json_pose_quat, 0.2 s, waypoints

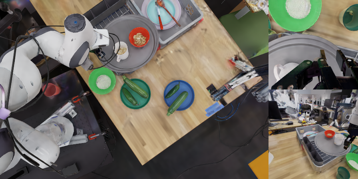R 369 274 213, 0 -1 -100, -42 91 -1, 26. Camera 438 -36 1140, 3 6 -100, 90 -43 0
{"arm": {"position": [0.369, 0.274, 0.213], "rotation": [0.003, 0.214, -0.977, 0.004], "gripper": 0.026}}

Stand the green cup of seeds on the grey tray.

{"arm": {"position": [0.311, 0.294, 0.158], "rotation": [0.013, 0.244, -0.969, -0.043]}}
